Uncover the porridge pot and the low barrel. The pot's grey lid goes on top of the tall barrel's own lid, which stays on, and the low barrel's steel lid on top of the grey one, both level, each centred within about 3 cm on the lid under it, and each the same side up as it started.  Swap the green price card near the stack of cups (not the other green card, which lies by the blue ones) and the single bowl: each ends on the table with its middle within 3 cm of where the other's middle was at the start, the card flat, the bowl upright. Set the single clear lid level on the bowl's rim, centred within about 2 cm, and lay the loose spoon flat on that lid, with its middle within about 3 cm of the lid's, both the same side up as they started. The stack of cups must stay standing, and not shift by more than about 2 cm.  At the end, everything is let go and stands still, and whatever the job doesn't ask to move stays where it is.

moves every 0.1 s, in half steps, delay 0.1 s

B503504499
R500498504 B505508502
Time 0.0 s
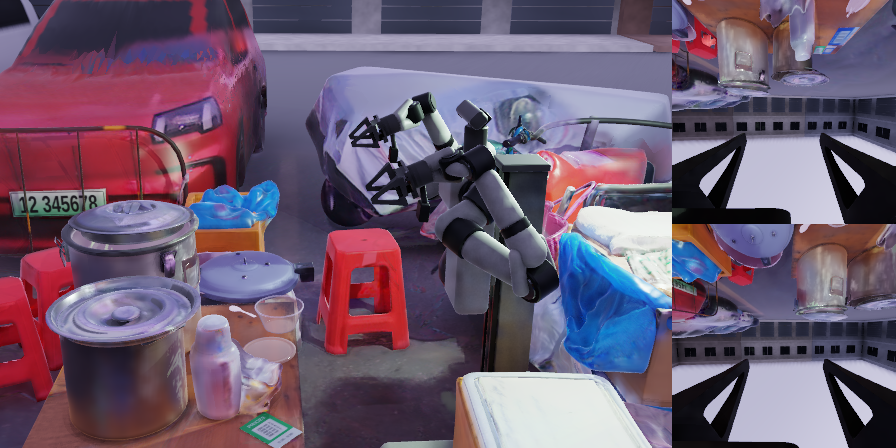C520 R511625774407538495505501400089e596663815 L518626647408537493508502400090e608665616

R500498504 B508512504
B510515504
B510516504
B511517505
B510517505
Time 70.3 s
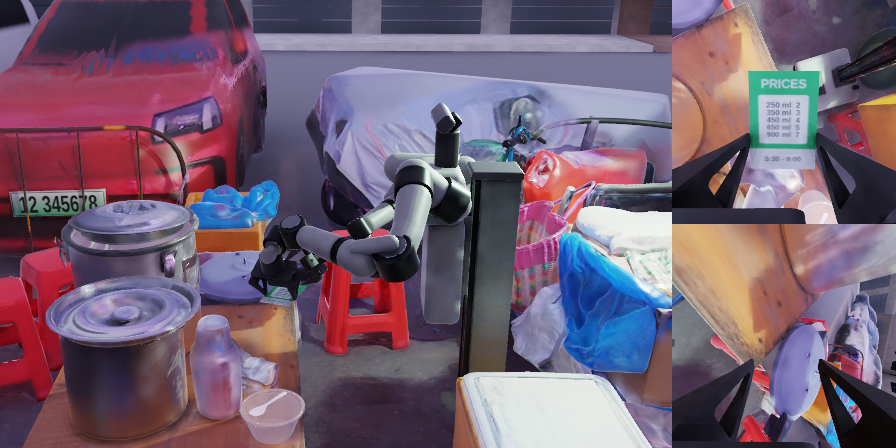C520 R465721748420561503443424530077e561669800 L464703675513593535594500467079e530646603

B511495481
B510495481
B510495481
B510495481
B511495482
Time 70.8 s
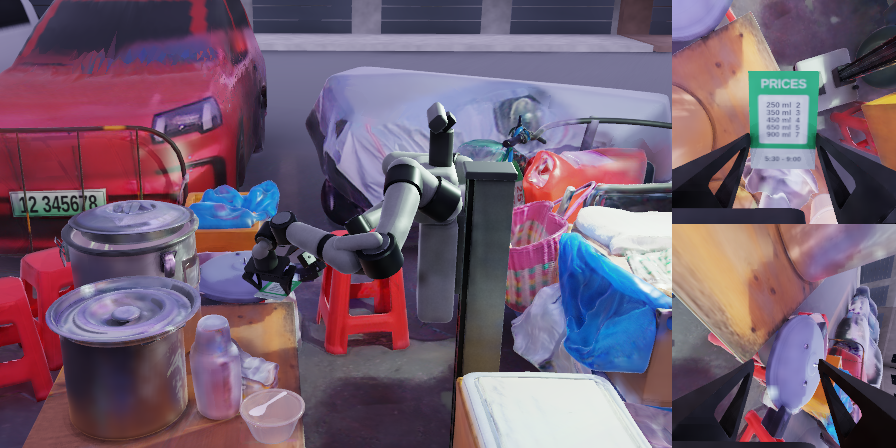C520 R464721755421561507444424533077e562669802 L460703683514593534593500462079e522646607

B511495482
B511495482
B510495481
B510495481
B510495481
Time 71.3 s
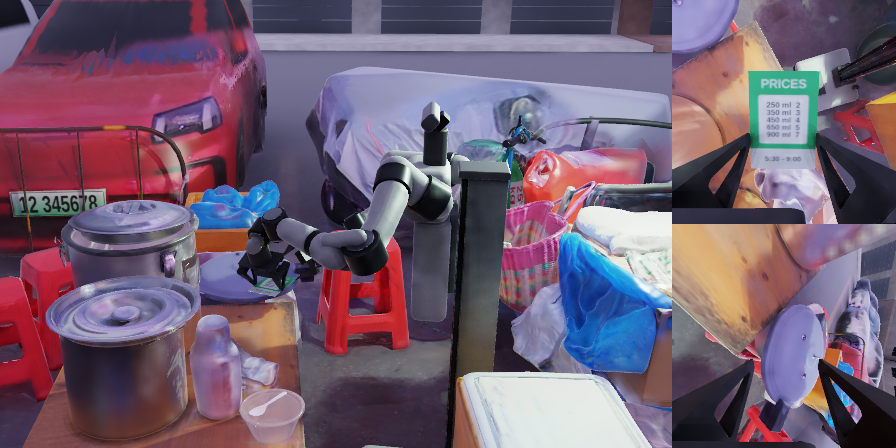C520 R464721762421561510446424535077e563669805 L456703690516593534591500458079e514646611

B511495481
B511495481
B511495481
B510495481
B510495481
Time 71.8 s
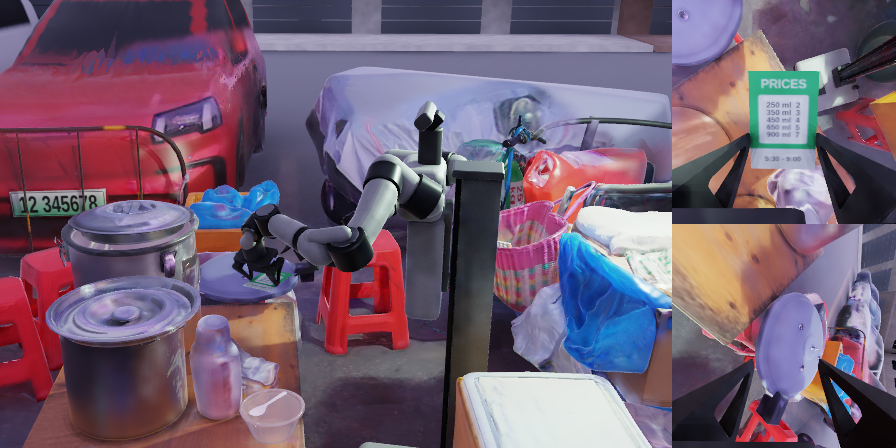C520 R464721769422561514448424538077e565669807 L452703697518593533589500453079e506646616

B510495482
B511495482
B511495482
B511495481
B511495481
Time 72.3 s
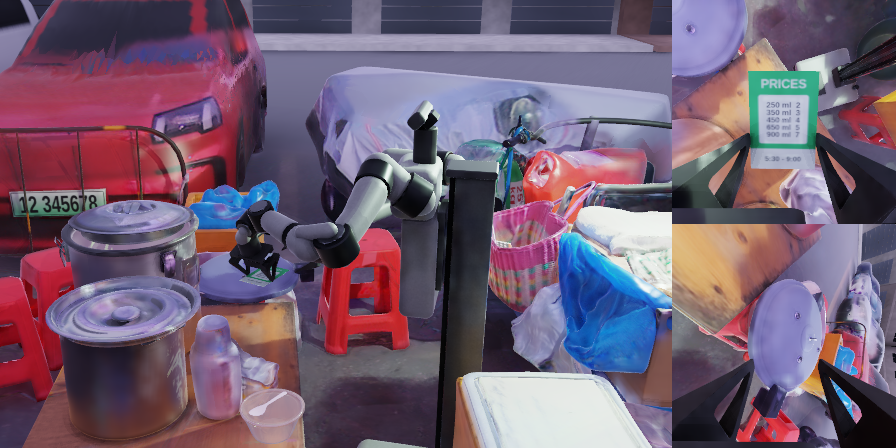C520 R464721776422561518450424540077e567669809 L449703705519593532586500449079e499646621

B511495481
B510495481
B510495481
B510495481
B511495481
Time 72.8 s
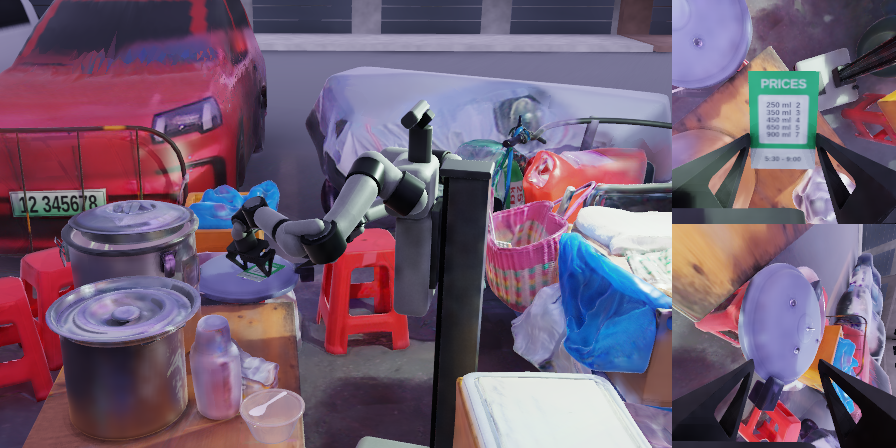C520 R464721783423561522452424543077e569669811 L446703713521593531584500445079e492646627

B511495481
B511496481
B511496481
B511496482
B510495482
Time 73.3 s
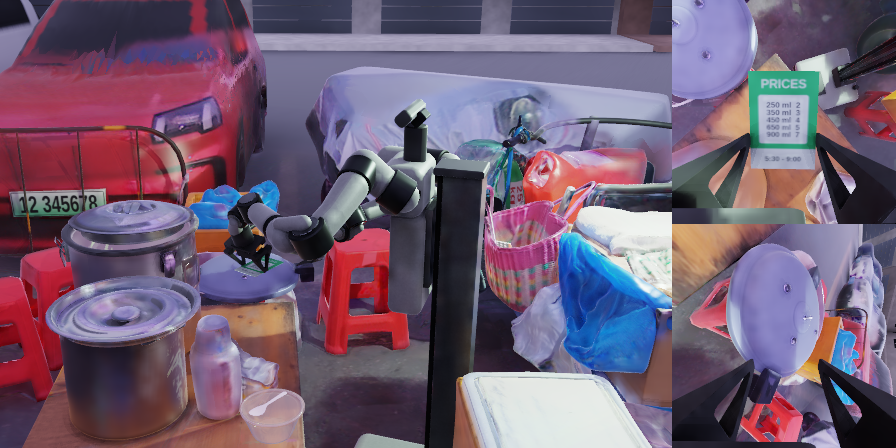C520 R465721790425561526454424545077e571669813 L443703721522593530581500441079e485646632

B510495482
B510495481
B511495481
B511495481
B511495481
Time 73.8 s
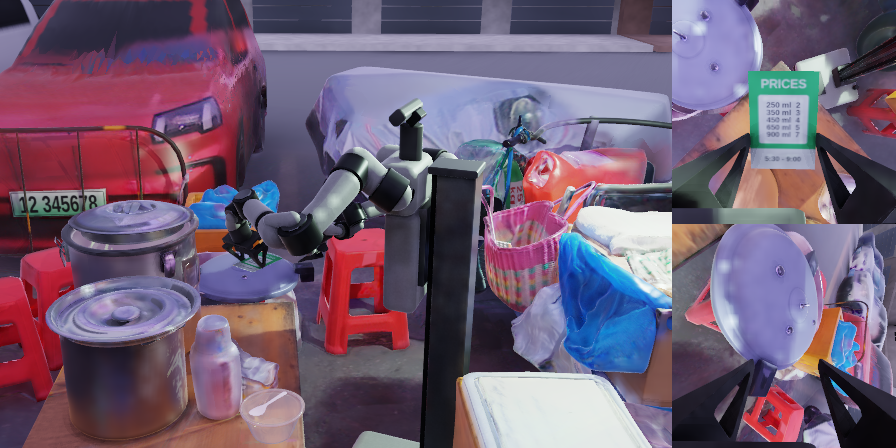C520 R466721797426561529456424547077e573669814 L441703729524593529578500437079e479646638

B511496481
B511496481
B511496481
B510495481
B510495481
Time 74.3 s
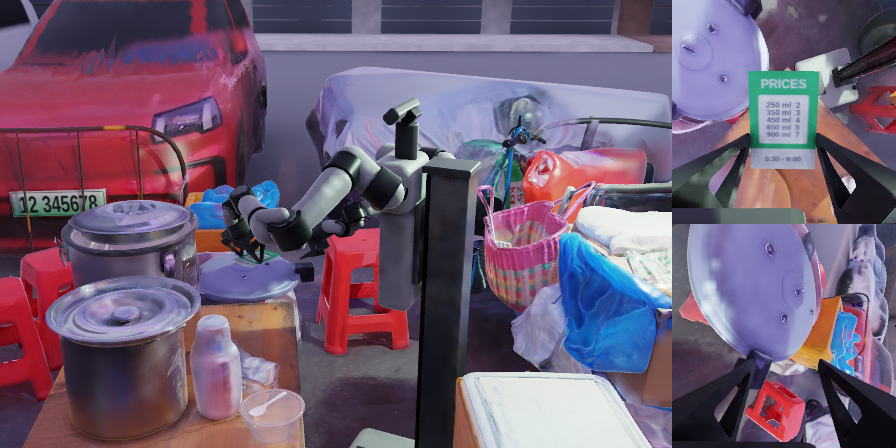C520 R468721804428561533459424549077e576669816 L439703738525593528574500433079e472646645

B508496487
B505498493
hold
hold
hold
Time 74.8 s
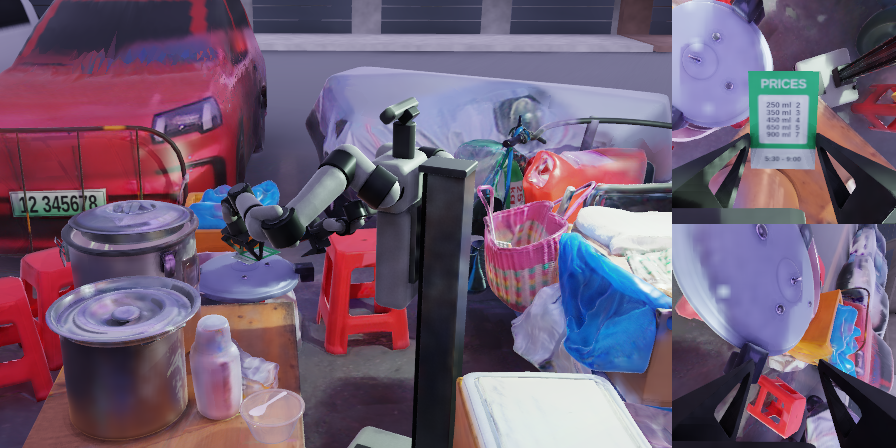C520 R469721808428561535460424550077e577670816 L439703742526593527573500432079e470646648

hold
R516520501496512502500 L511520486
R532540502492526502500 L522542473
R541550497488528499505 L534558461497500499500
R535544498489524501505 L538564456
R530536505492522502500 L533556459496500502500
R532538502491522500500 L529556459
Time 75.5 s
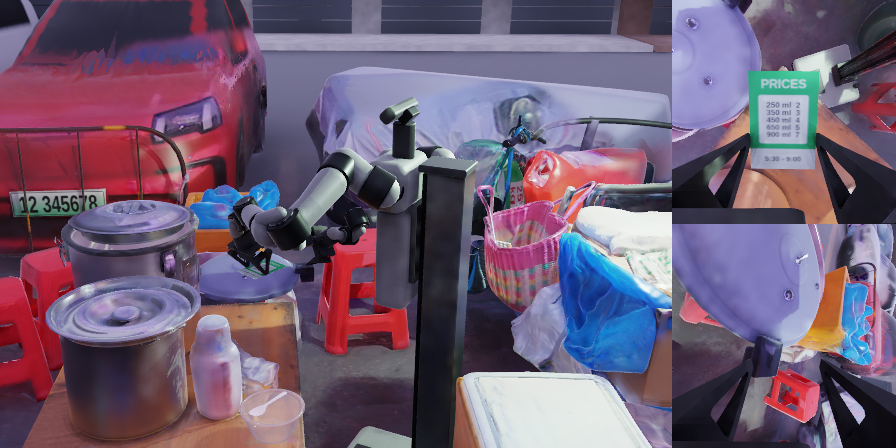C520 R475728808433561543472426561081e581680809 L444713735525593527573500432079e473645643

R533540499491522500500 L534556461496502502500
R531538500491522500500e528548439 L531556460
R528534502493518499500e527544442 L534556461
R525530496492514497500 L534556461498500501500
R519524497493512499500 L534554461
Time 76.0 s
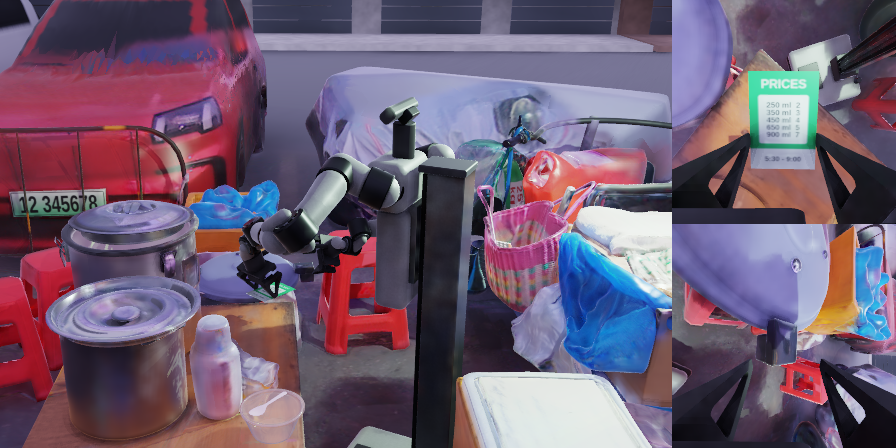C520 R481736808440563549484430570081e586690798 L451726726523594525573501432079e477645639

R513512503497508499500 L529558468498502501500
R507506501 L521564474
R504500503e506510481 L516548483e502510504
R502500504e507510479 L508548489e497518508
R505506497 L496546502
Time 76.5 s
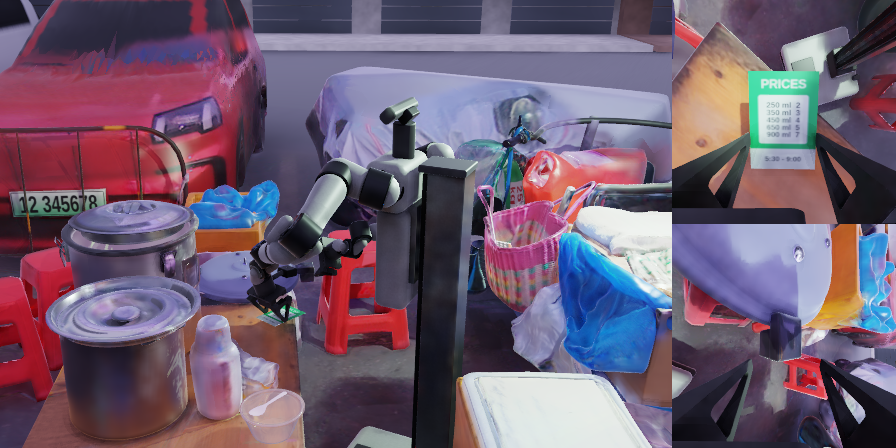C520 R482738808442563551487431571081e588692794 L458741719524594524573499431079e480647637

R504504498 L489538505
L502532504
L501516502500500500514
L498506501498500501512
L497500499498500501509
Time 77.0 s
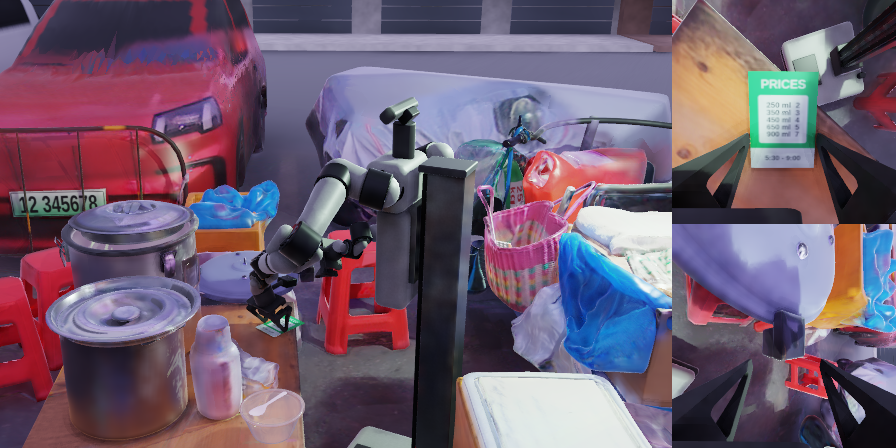C520 R483739808442564551487432572081e588693793 L457748719523594524572500431085e480652639

hold
hold
hold
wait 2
L497476499
L500456500
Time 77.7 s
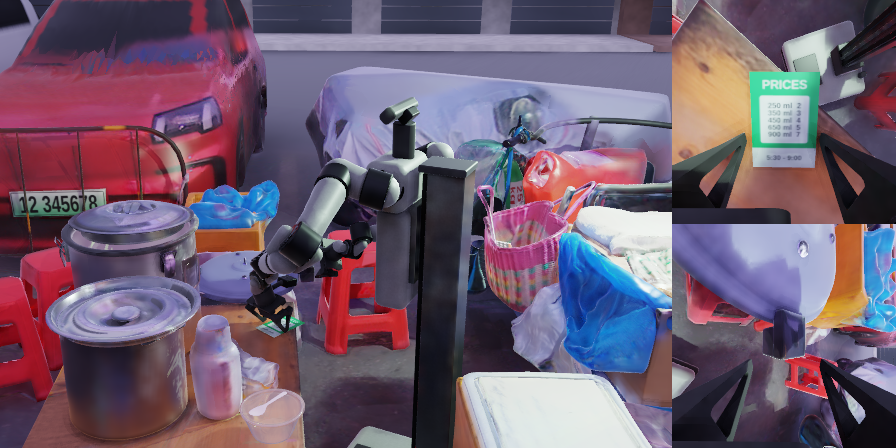C520 R483739808442564551487432572081e588693792 L457748720523594524572500431090e480652639

L501462502
Re503506487 L496468497
Re504506487 L501470497
L503468496
R496498497 L500470500
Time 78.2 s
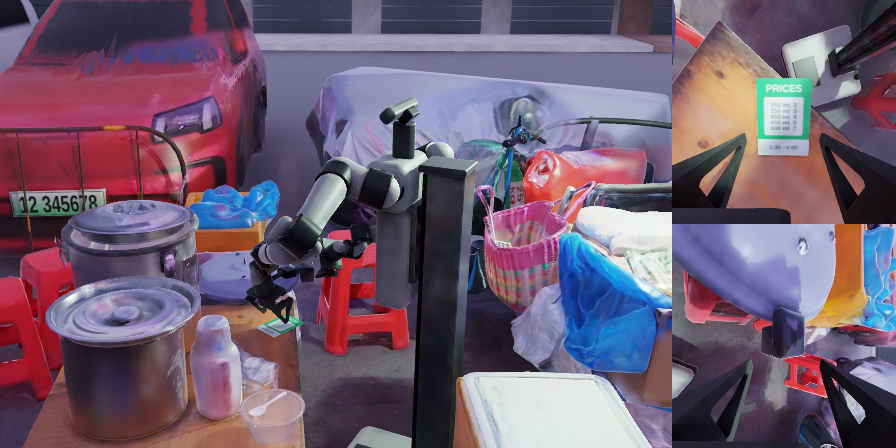C520 R483739809443564551487431571081e589694791 L457740720523594524572500431090e479647638

R497496499 L499478498
R498496501 L500482500
L500482500
L500480500
L499480498
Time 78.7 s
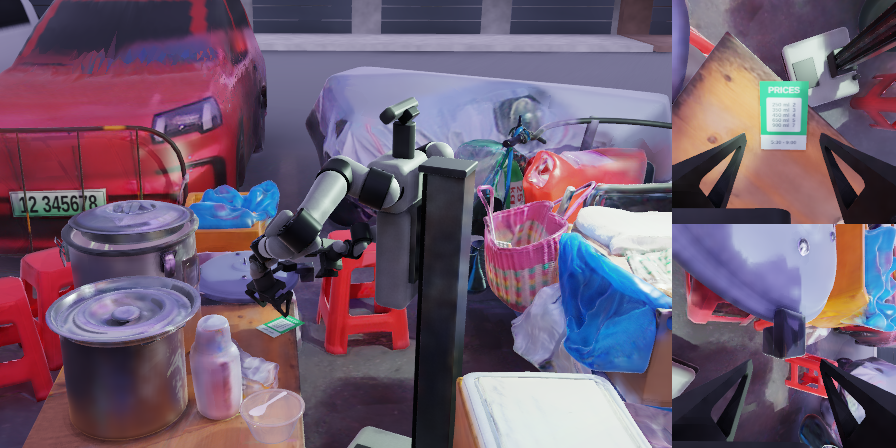C520 R483739808443564551487432572081e589694791 L457735720523594524572500431090e479643637

L500484500e497476504
L500490500e496480504
L496494500
L494494505
L498496505
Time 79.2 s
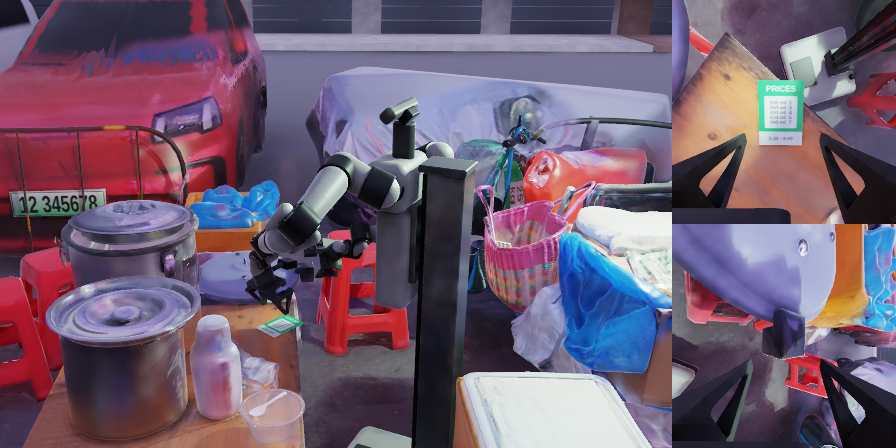C520 R483739808443564551487432572081e589694791 L457734719523595522572499431090e479640637

L498496505
hold
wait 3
R490512512 L484492517502500508500
R480524523 L469484531503498514500
R471538537 L458478541504498518500
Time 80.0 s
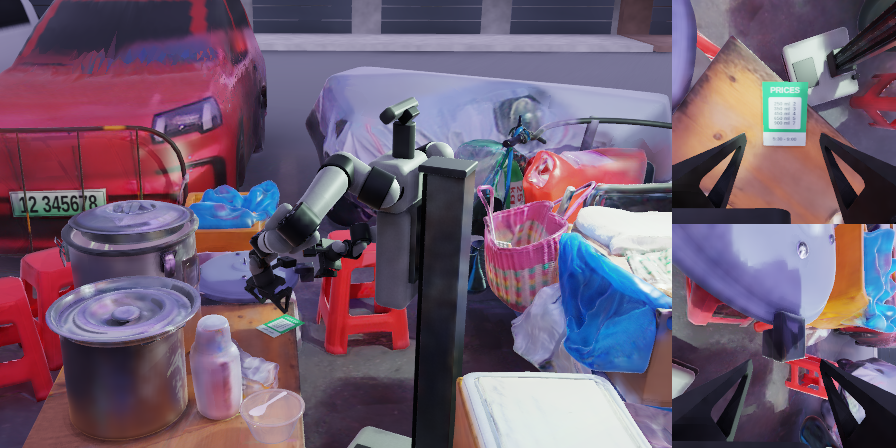C520 R482740809442564551487432572081e588695790 L456733721521595524573501431090e479641638

R463538538 L458476541504498518500
R467530532498500501491 L461478542503498519500
R476522523498500501491 L461478542503498519500
R486510512498500501460 L462478544504500518500
R494504505500502500460 L461478542502500517500
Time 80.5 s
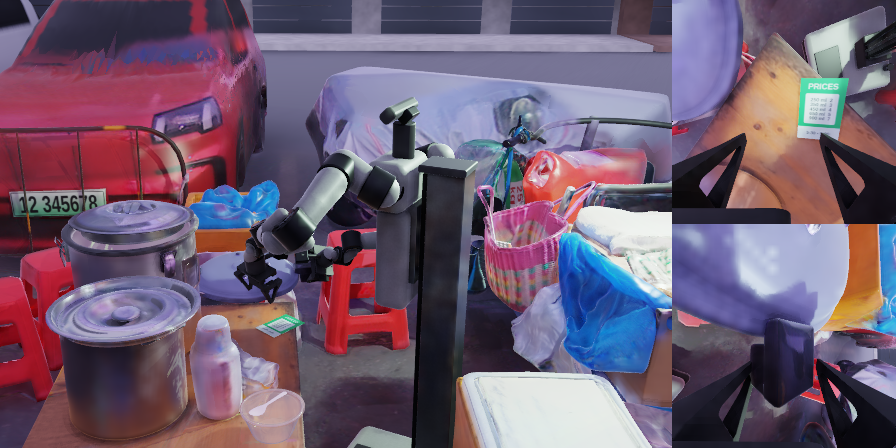C520 R476748816442564550487432572065e582697790 L445728731505596527573515433090e476645642

R498500501500500500460 L460478540502498517500
R499498503500500500460 L462478539502498517500
R497492513500498500460 L463480538502498517500e484508526
R497486521500494500460 L462482537502498517500e483508529
R489488546500484500490 L464482536501498515500
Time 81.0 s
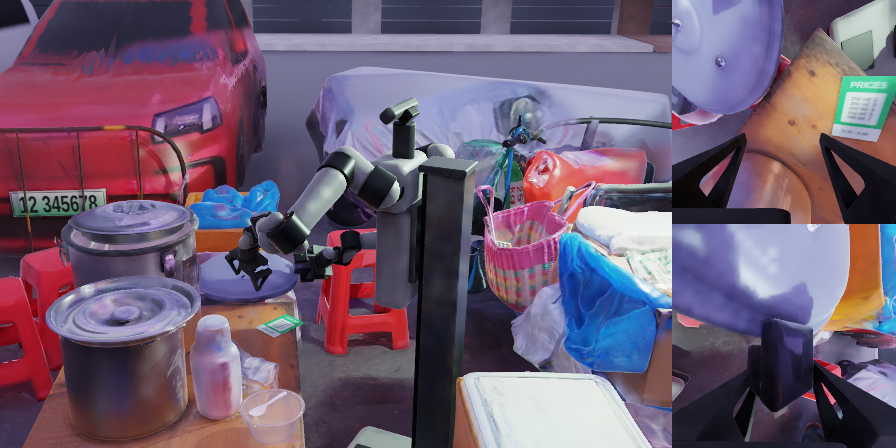C520 R475748817442565550486432572056e582697791 L435723741490595530570528434090e472649647

R484492566500476500490 L465480538503498514500
R485492555502480499490 L480488523501498511500
R484492553502480499490 L480490523501498511500
R478494558500474500490 L475490526501498511500
R479492551502478499490 L479490524500498509500
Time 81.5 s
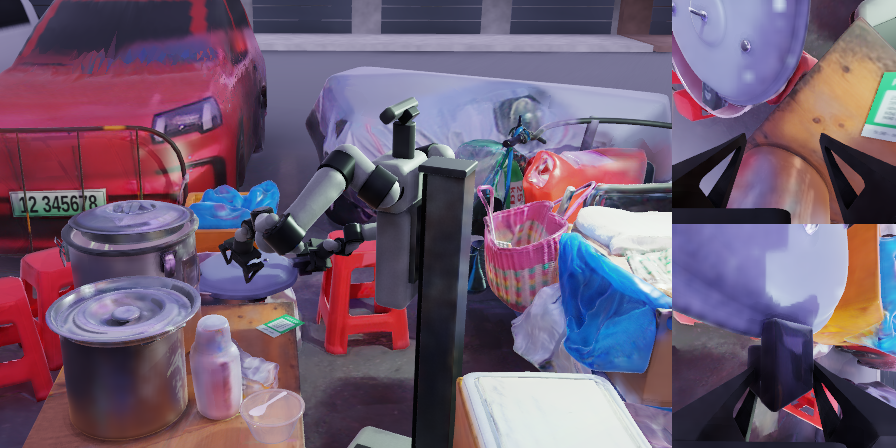C520 R470747831433565536472433568056e583690800 L426718750477592532567538436090e469652653

R479494551502480499490 L479488524501498511500
R471496559501476502490 L471488528500498513500
R476492550502480499490 L479492521500498509500
R473490549502480499490 L481488525501498511500
R465494555500476500490 L473486527502498513500
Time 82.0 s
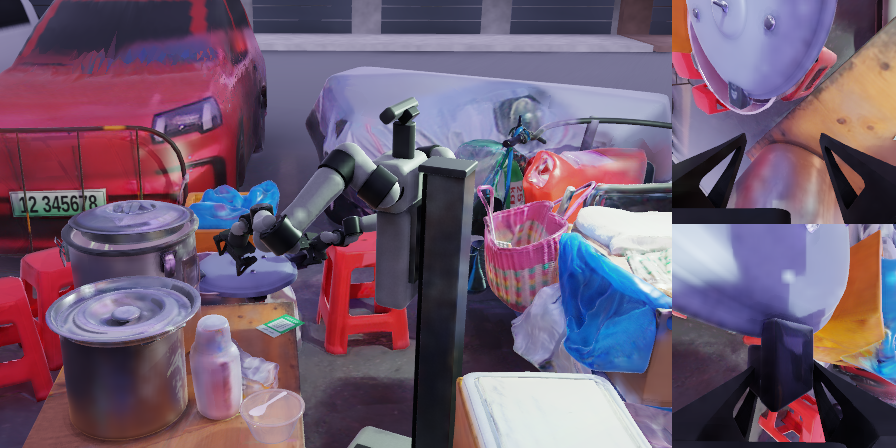C520 R466748842428565525461432562056e579685807 L421715756469589533564545437090e467654658

R469492549501480502490 L479490524501500511500
R465490547501482502490 L477488525501500511500
R454492552501476502490 L470486530502498513500e496520527
R461488542502480499490 L479488526503498510500e497518521
R469496531499488503490 L478488527503498510500
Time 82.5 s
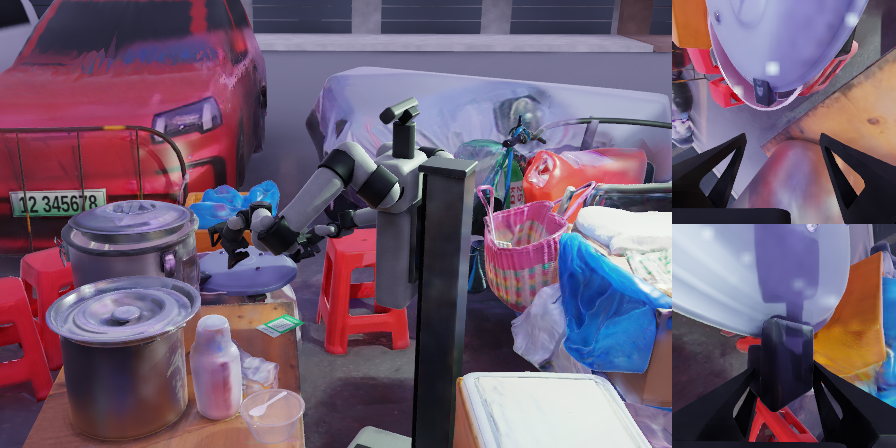C520 R458748854425565511449432553056e568682812 L413711763459584535558554439090e465656664

R471506523498488505490 L471498528500498513500
R479512513495492507490 L465504533499498512500
R488516504491500509490 L471500539502500508500
R496510500493504508490 L479498526
R497512499494504505490 L484502521
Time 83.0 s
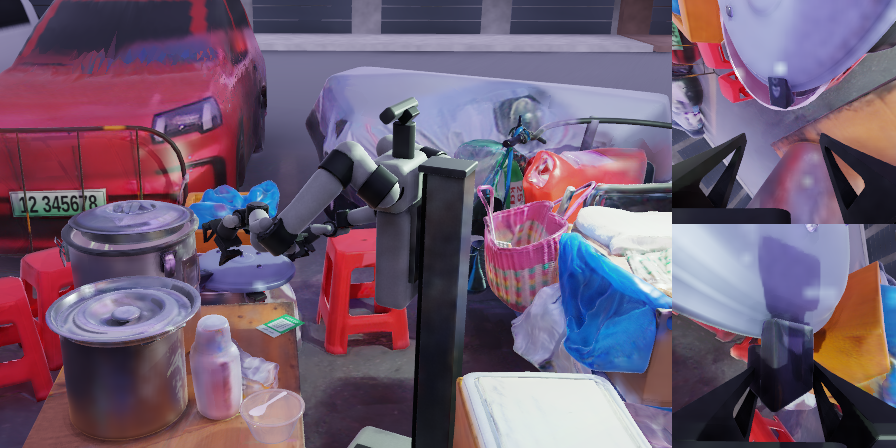C520 R453750858421562502448432551056e556682812 L406712770452581534555558440090e464660672

R499512503494502505490 L483508520
R501514502494502505490 L482510518
R501512502496504504490 L488506515
R501510502 L490502512
R503508501 L492504511
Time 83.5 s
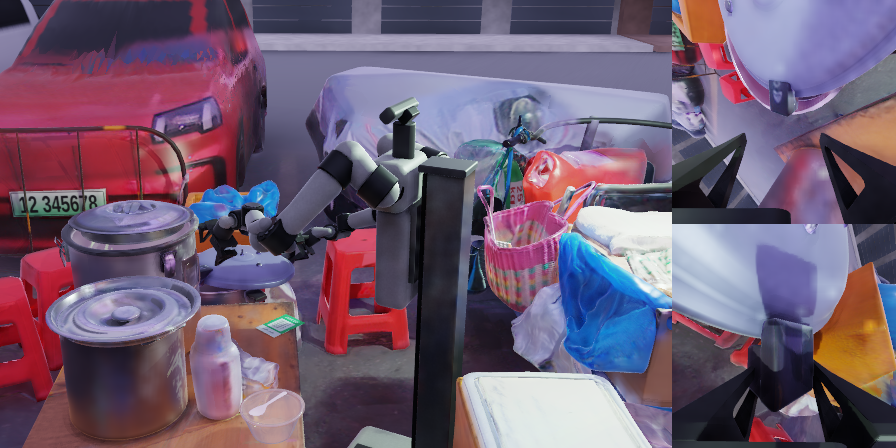C520 R453751858419558500451432554056e553683810 L402714774452581534555558440090e464662677

R504506503 L492504511e504514512
R504506504 L489504510
R504506503 L492506511
R504506503 L501518502
R504506503 L505510502
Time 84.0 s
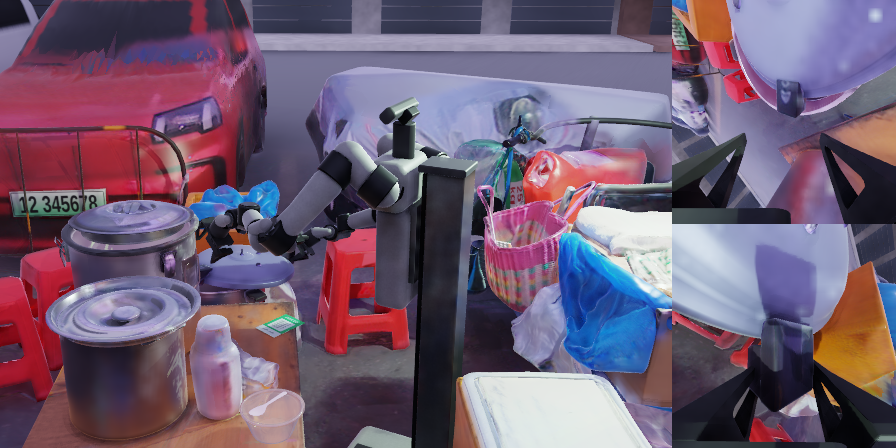C520 R453751858419558500451432555056e553683810 L399714777450579535554560441090e464663680

R504506504 L504506500
R504506503 L504504498
R504506503 L504504498
R504504504 L504506498
R504506504 L504506498
R504506503 L502504499
R504506503
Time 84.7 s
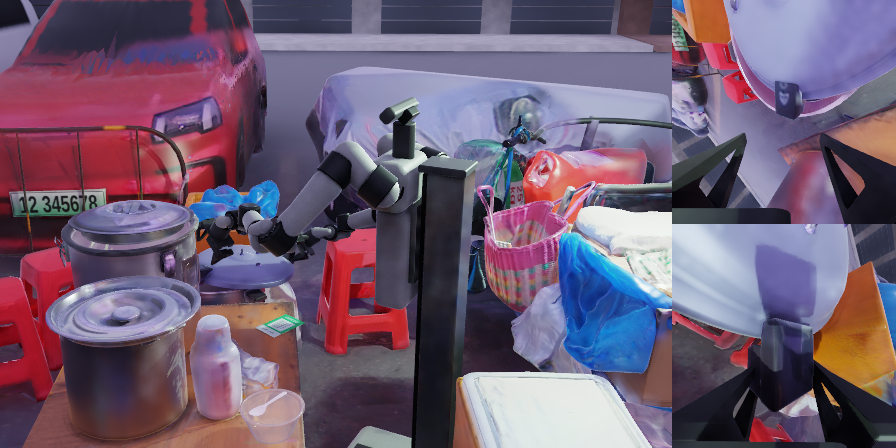C520 R453751858419558500451432555056e553683810 L399714777451580535554560440090e464664681

R504506503
R504506503
R504506503
R504506503 L491516505500498500500
R504506503 L481536507499496498500
R504506504 L474552511501494497500
R504506504 L470556515504494498500
R504506503 L480536514
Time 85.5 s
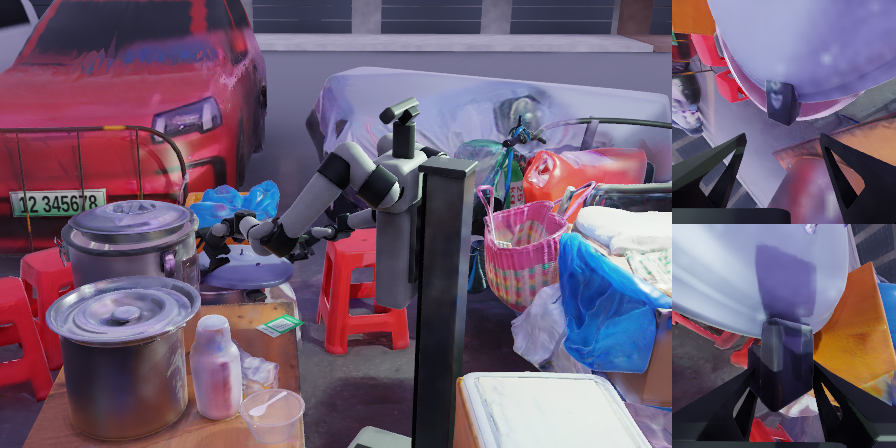C520 R453751858419558500451432555056e553683810 L395723778451581532557557441090e465667686

R504506503 L482530518
R504506503 L477528521
R504506503 L478528518
R504506504 L482520518503498501495
R504506503 L487516518503500501495
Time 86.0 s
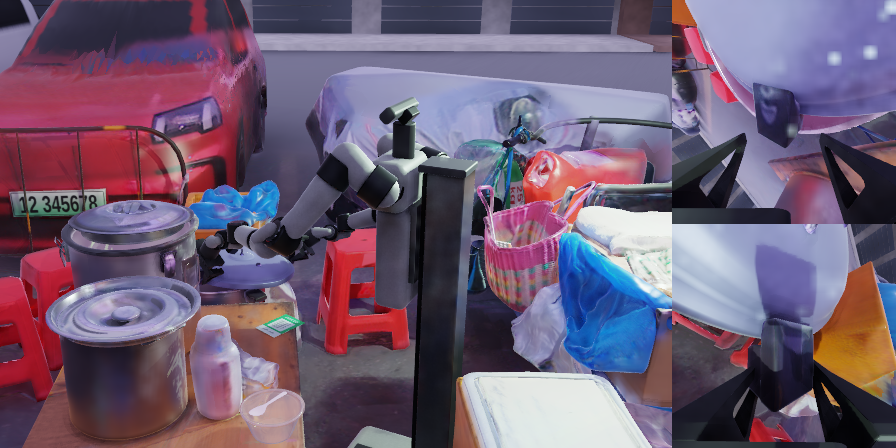C520 R453751858419558500451432555056e553683810 L390733780452582532558557442089e466669695

R504506503 L488512515
R504506503 L488508513
R504506503 L488504513
R504506504 L490502512
R504506504 L490502512
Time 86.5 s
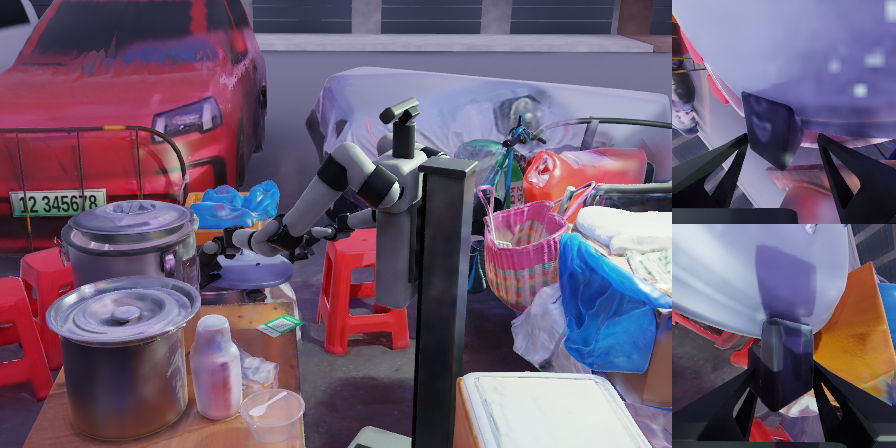C520 R453751858419558500451432555056e553683810 L388739782452582532558557442085e467670702

R504506503 L489502510
R504506503 L488500508
R504506503 L491498505503498501460
R504506503 L493494504501498502460
R505508502 L496494502501498502460
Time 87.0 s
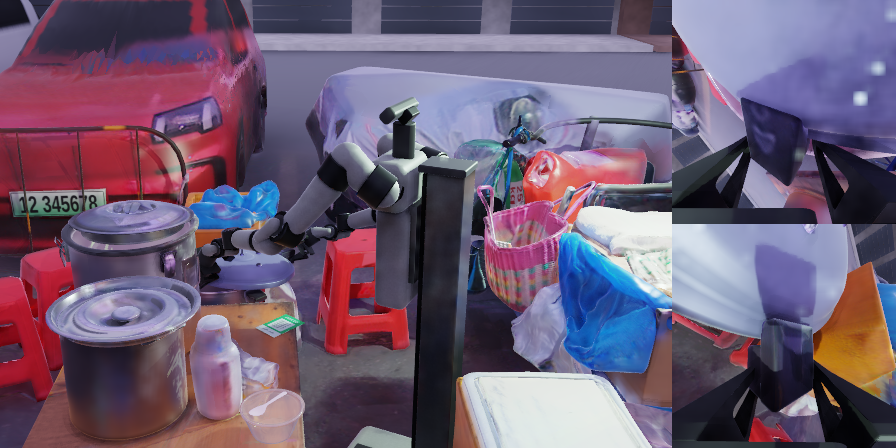C520 R453751858419558500451431554056e553683810 L387740784452582532558557442066e468669706

R507508501 L496494502503500501460e503506496
R507508501 L496492502503500501460
R507508501 L496492500503498501460
R505508502 L496494502
R504508500 L496494502
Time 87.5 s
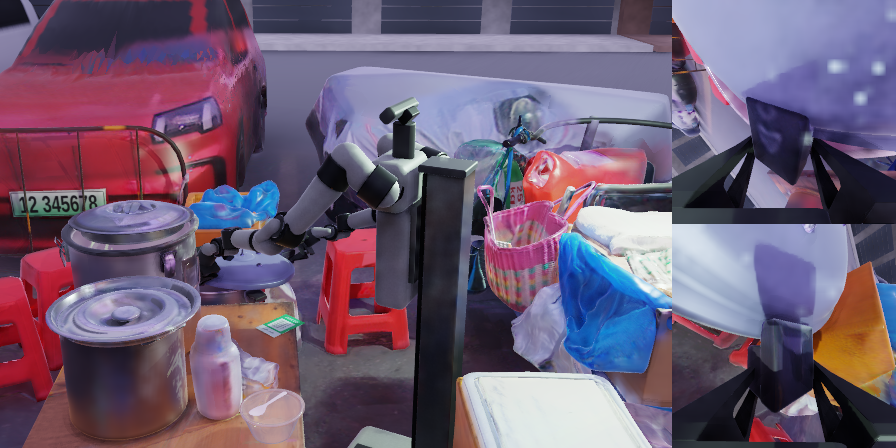C520 R453751858418558501452431554056e553683810 L386740784452581532558557442062e468669706

R505506502 L497496499
R505506502 L497496499
R505506502 L497496499
R504506500 L497496499
R504506500 L497496499
R504506500 L497496499
R504506500 L497496499
R504508500 L497496499
R504506500
R506508499
R506494499e500486500 L499486498e500484500
R506480499e500472500 L500472500e500470500
